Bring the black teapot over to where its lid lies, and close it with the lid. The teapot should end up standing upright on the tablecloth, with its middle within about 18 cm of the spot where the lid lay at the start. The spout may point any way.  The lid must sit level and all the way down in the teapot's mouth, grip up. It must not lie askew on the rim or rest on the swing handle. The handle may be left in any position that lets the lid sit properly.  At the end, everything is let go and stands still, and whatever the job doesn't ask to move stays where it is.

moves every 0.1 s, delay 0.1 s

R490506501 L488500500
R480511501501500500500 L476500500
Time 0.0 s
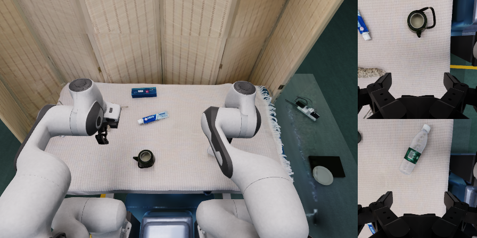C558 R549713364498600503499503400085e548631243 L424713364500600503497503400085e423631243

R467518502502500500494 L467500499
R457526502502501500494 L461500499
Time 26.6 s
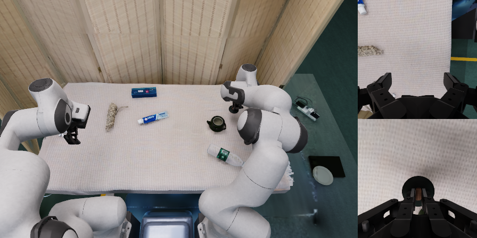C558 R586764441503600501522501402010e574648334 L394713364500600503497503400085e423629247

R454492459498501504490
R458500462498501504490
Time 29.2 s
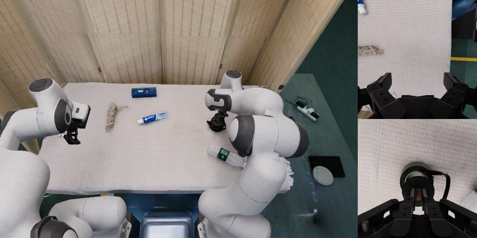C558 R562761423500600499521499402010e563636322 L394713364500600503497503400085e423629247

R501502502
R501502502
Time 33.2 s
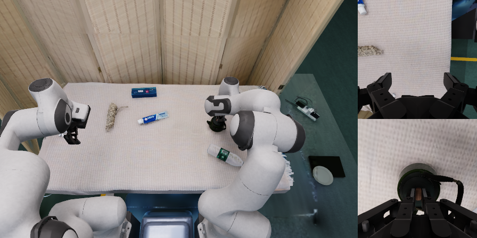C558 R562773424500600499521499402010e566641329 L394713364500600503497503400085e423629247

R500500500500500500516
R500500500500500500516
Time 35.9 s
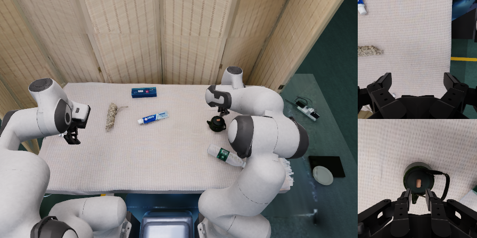C558 R562756424500600499522499402026e562635321 L394713364500600503497503400085e423629247

R501498499
hold
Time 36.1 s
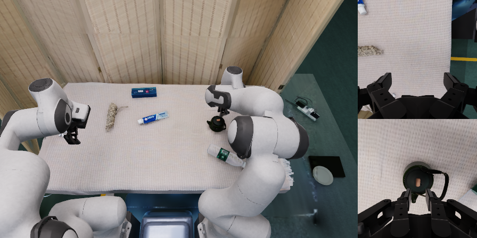C558 R562755424500600499522499402026e562634320 L394713364500600503497503400085e423629247

hold
hold
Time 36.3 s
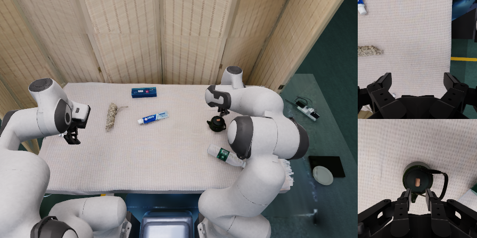C558 R562755423500600499522499402026e562634320 L394713364500600503497503400085e423629247

hold
hold
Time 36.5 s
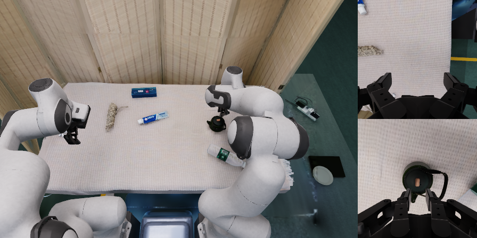C558 R562755423500600499522499402026e562634320 L394713364500600503497503400085e423629247

hold
hold
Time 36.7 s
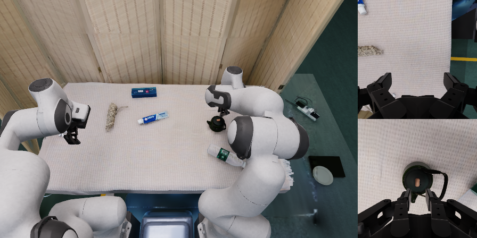C558 R562755423500600499522499402026e562634320 L394713364500600503497503400085e423629247

hold
hold
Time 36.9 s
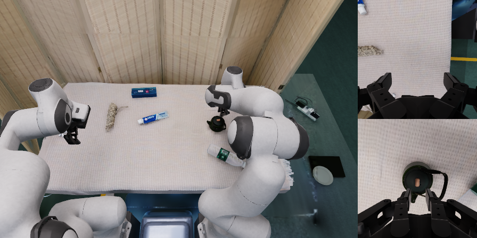C558 R562755423500600499522499402026e562634320 L394713364500600503497503400085e423629247

hold
hold
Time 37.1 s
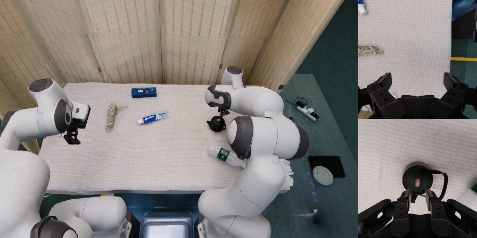C558 R562755423500600499522499402026e562634320 L394713364500600503497503400085e423629247

hold
hold
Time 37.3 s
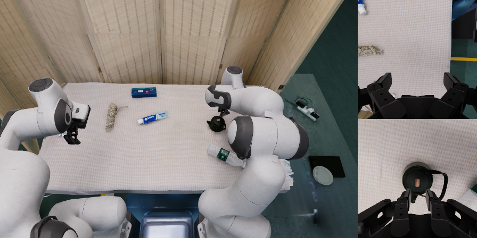C558 R563755423500600499522499402026e562634320 L394713364500600503497503400085e423629247

hold
hold
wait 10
done
